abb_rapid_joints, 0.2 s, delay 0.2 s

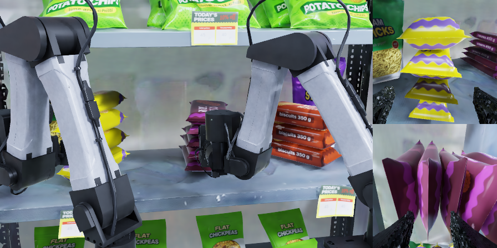R joints 44 123 43 77 48 92, 413 -8 112, 100 -8 -2, -2 -2 -100, 44. L joints 44 110 30 78 70 2, 355 354 140, 90 -44 0, -44 -90 1, 93. Camera -570 212 396, 96 -16 -24, -16 -99 0
T_ROB_R: MoveAbsJ [43.9,122.8,43.3,77.0,48.3,91.5], vmax, fine, tool0;
T_ROB_R: g_MoveTo 44.1;
T_ROB_L: MoveAbsJ [44.5,110.0,30.0,77.9,70.3,2.0], vmax, fine, tool0;
T_ROB_L: g_MoveTo 92.8;

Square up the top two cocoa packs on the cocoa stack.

T_ROB_R: MoveAbsJ [49.4,112.9,36.5,74.3,55.5,91.3], vmax, fine, tool0;
T_ROB_R: g_MoveTo 44.4;
T_ROB_L: g_MoveTo 94.0;
